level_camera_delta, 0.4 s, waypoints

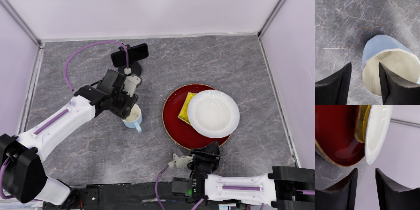R 195 766 157, 17 41 90, 6 -91 40, 30. L -145 757 304, 25 90 35, 82 0 -58, 45. Camera 848, -1 92 39, 100 1 0

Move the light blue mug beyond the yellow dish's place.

R500500500500500500501 L503499506503500499501
